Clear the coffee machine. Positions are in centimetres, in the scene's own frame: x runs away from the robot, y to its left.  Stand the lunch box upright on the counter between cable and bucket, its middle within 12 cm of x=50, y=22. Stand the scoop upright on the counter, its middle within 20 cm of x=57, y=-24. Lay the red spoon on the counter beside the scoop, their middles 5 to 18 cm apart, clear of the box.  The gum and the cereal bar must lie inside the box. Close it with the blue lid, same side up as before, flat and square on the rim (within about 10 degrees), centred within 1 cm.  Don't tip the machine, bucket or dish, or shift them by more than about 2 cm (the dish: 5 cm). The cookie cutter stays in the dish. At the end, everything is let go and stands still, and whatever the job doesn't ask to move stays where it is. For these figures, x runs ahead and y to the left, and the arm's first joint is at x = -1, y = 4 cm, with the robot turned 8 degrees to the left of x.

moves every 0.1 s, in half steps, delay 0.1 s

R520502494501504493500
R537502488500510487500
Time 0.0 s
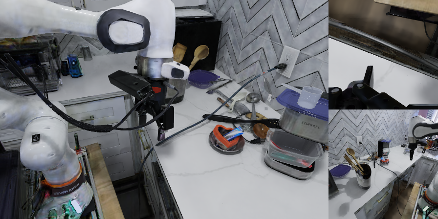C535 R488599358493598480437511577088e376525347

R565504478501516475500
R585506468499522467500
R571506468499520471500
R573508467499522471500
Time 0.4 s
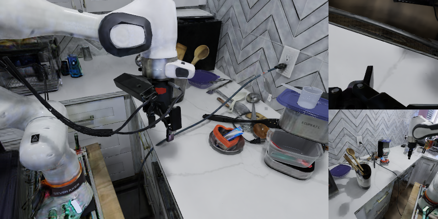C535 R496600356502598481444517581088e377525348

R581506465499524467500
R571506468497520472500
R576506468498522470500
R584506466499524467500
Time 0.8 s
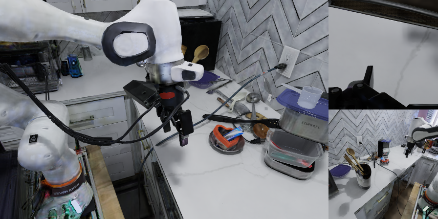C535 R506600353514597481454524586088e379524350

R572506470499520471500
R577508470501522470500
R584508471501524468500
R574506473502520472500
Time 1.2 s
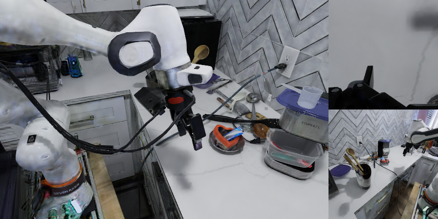C535 R518601350526594480467529590088e382522352

R579508475503522471500
R587508478506524468500
R577506479504520473500
R580508481506520472500
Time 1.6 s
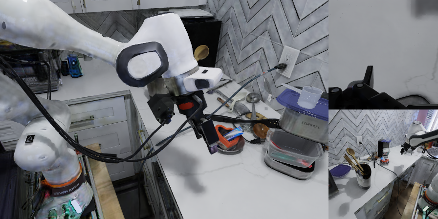C535 R529602347538590479480530593088e388520355

R588506484509522469500
R580502486509520473500
R586506487510520472460
R595504492514520470460
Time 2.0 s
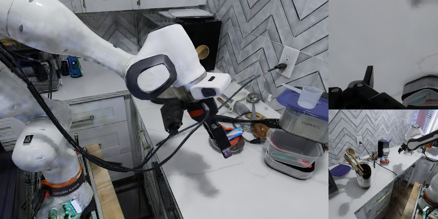C535 R540603346548585480493526596087e395518357

R586500492511518474460
R590504496513518473460
R599502501515520472468
R587502503514516475478
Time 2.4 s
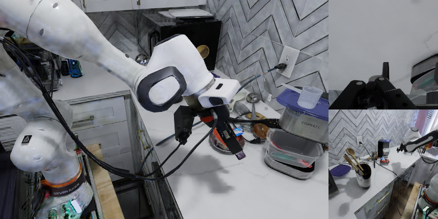C535 R551604346558580482504519598050e404516359

R593504506517516476488
R595504510519516475500
R585502508517514476500
R580504511518512477500
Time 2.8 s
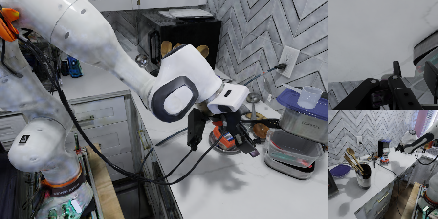C535 R562605348566574484514509599033e415516361

R573504510517510480500
R565500509516508483500
R557498507513508486500
R548496507511506487500
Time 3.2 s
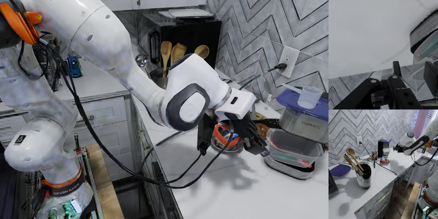C535 R570607350571569487519500598033e424517361

R541496506510504488500
R537494506508504489500
R536496504509504491500
R536494504509504491500
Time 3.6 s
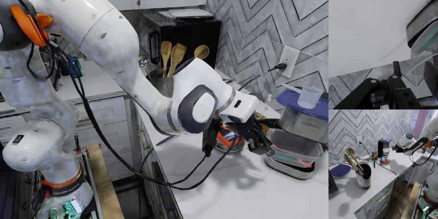C535 R574607351574566488521495598033e429518361

R534494505509502491500
R529494503507500492500
R523494502504500494500
R517494498
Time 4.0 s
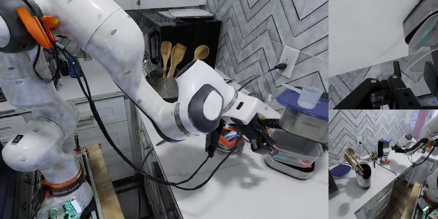C535 R577607352575565489522491597033e432519360

R513492498
R512492496
R510492497
R510494497
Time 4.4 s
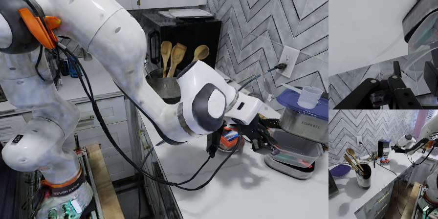C535 R578607352576564489522491597033e433519360

R506496499
R504498503
hold
hold
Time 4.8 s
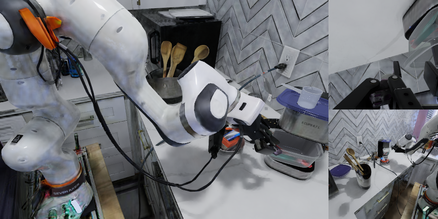C535 R579606352577563489522490597033e434520359

hold
hold
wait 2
R504502503503508496500
R511504508503516492500
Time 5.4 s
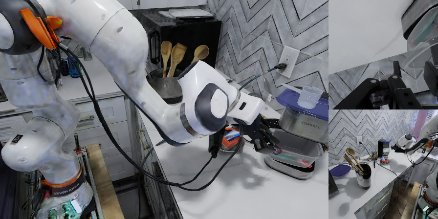C535 R579607352577563489522490597033e434520359

R518508509503524489500
R526504507503526487500
R537504515504532482500
R542504521505536479500
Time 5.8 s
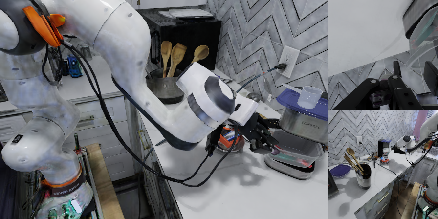C535 R580608353578560483530487594033e435520360

R542506526507538478500
R544514520504530482500
R540520513503522487500
R532520501500514491500
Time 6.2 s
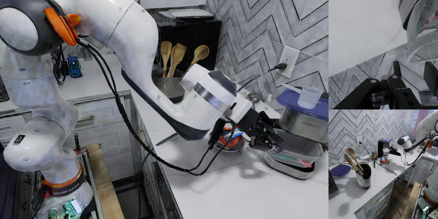C535 R585609356580554472544480588033e439521362

R529520494500508496500
R524518494498504496500
R523514497
R521514496
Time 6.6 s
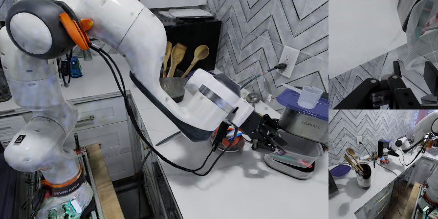C535 R588613356580552470547478586033e443523362

R517510498
R514512497
R514514497
R513512498
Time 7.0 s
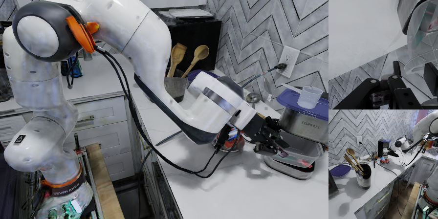C535 R590615356580552470547478586033e445524362

R511508499
R506504499
R504500500
hold
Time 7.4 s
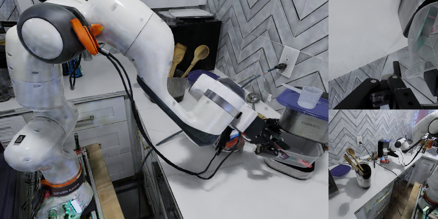C535 R591616356580552470547478586033e447525362

hold
hold
hold
hold
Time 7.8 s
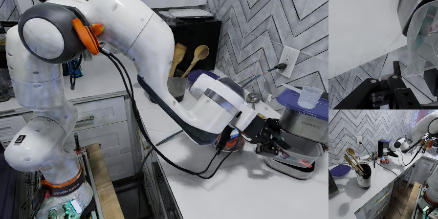C535 R592616356580551469547478586033e447525362

R500502496
hold
hold
hold
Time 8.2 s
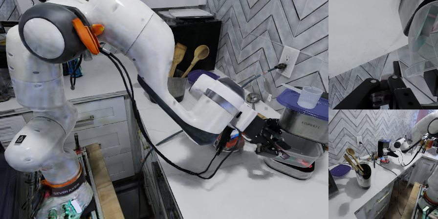C535 R592616355580551468547479585033e447525362

hold
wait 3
R500500500500500500467
R500500500500500500467
R500500500500500500470
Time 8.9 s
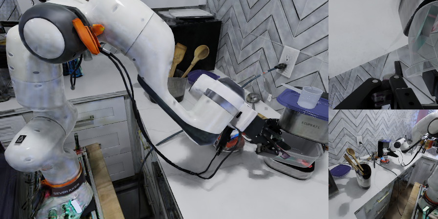C535 R592616356580551468547479585020e447525362

R500500500500500500480
R500500500500500500490
R500500500500500500494
R500500500500500500494
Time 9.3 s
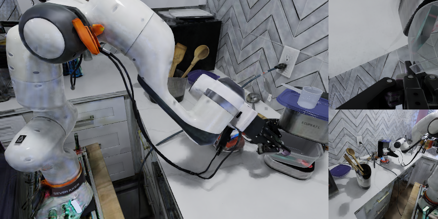C535 R592616356580551468547479585006e447525362

R500500500500500500494
hold
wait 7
R494492496506500499494
R489484492510500497494
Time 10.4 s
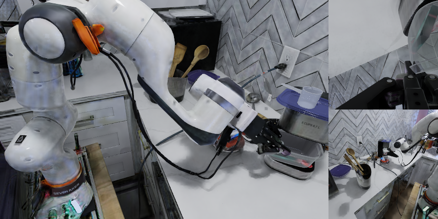C535 R592616356580551468547479585006e447525362

R467480474508500498494
R448474459502500499494
R422470452496500502494
R398470455492500506494
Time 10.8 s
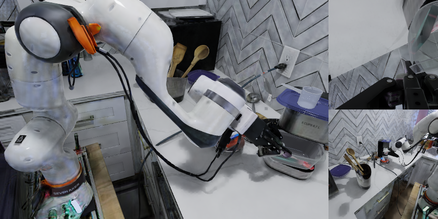C535 R590615352580551469548477585006e445524362

R396472468492500506494
R388474492488502508494
R381476509485502510494
R375478519482506509494
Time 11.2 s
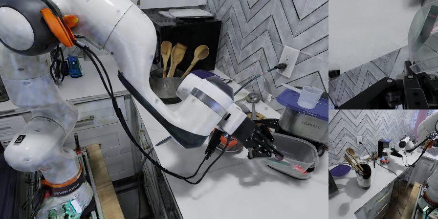C535 R578612348579552467549481585006e435520362

R396480517484506508494
R398480521483506506494
R403482516482506509494
R406484514482506509494
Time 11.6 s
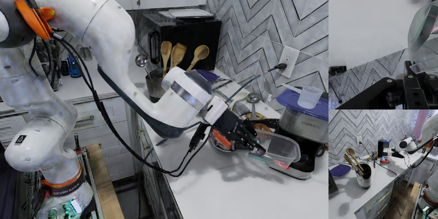C535 R568610351577552463550486585006e425517363

R412486513484506508494
R421488509486506507494
R430490504488506506494
R440490502489504505494
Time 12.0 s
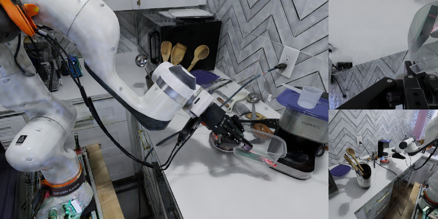C535 R560609354575552459552492585006e416516365

R446492501489504505494
R451492501489504505494
R454494501489504505494
R454494503491504505494
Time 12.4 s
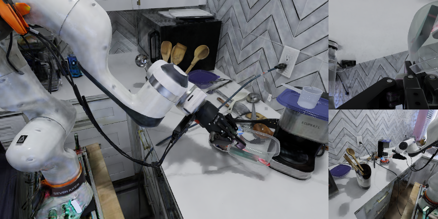C535 R555608355574551457553495585006e412516365

R456494502492504506494
R462494499492502506494
R467494497494502505494
R472496494493502504494
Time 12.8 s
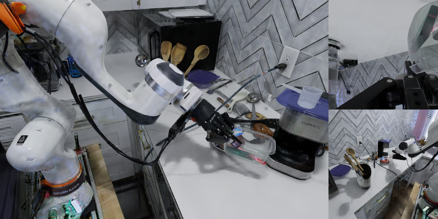C535 R553608356574551456554496584006e409516366

R474498493495502503494
R475498495495502503494
R477498494495502503494
R479496495495502503494
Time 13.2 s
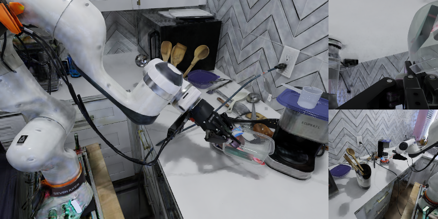C535 R552608356573551455554497584006e408516366

R485496497
R492496497
R496498497
hold
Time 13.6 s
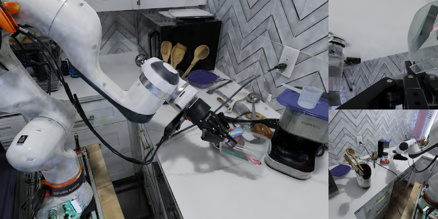C535 R549607356573551453554499584006e406516366

R504502498
R504502498
R504502500
R505502502
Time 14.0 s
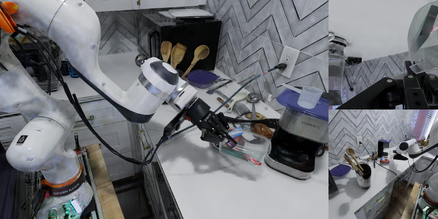C535 R549607355572551453555500584006e405516366

R504502503
R504502503
R505502502
R505502502
R505502502
R505502502
R505502502
R505500502
R504500500
hold
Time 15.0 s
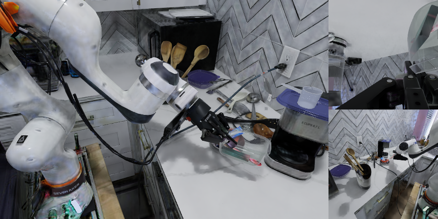C535 R549607355572551453555500584006e406516366

hold
hold
hold
R494494514509504495494
R488486529515508490494
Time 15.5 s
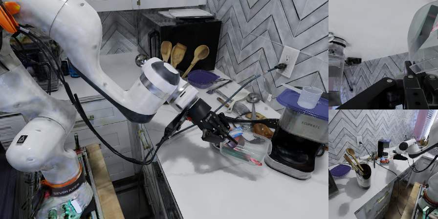C535 R550607355572551453555500584006e406516366

R480476553527512482494
R469464572535516475494
R460456584541520470494
R451452584543524469494
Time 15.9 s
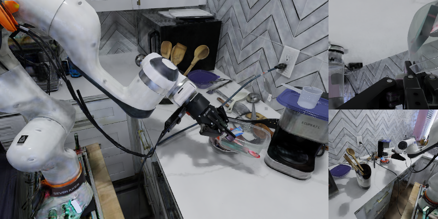C535 R549605363573552456559485580006e404517367

R444454578542526467494
R442456575542526467494
R440458571542528467494
R442458570543528469494
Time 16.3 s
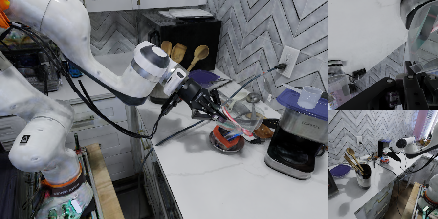C535 R545598377576551460562460567006e396517367

R441456569535524468494
R438456568527520466494
R446466548518514473494
R442470545500508473494
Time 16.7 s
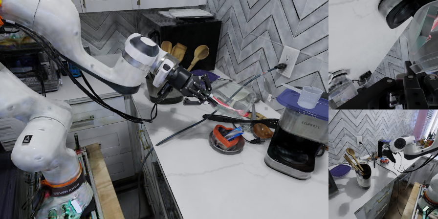C535 R540592389580546461560441553006e390519367

R440470544481502472494
R441486544466500477494e458516524
R448500538454498481494e475510531
R456510529448500486494
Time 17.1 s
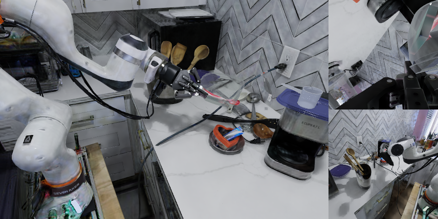C535 R533590398584535458555441559006e386520369

R465514520445502490494
R473518523444502493494
R480520526441500494494
R482514534441498499494
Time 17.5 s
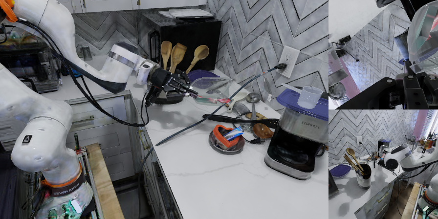C535 R526593403585520451553456573006e387521374

R483510542442496505494
R484502551445496510494
R484494557446496517494
R484492560447496518494
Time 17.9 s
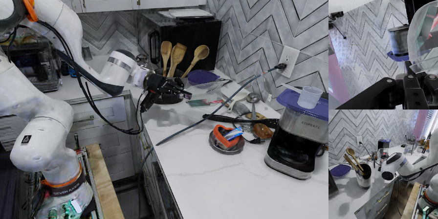C535 R522597410585509449552481583006e394519378

R481492559446496521494
R472502564455496518494
R463514568464496514494
R462516562473496509494
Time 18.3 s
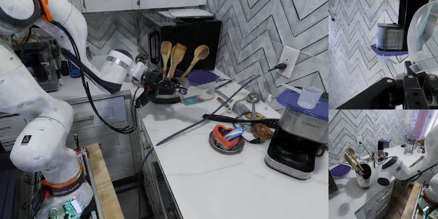C535 R518597420587506450549507587006e401519380

R464530552497498511494
R468540543519500515494
R473542534534502518494
R474542533545502517494
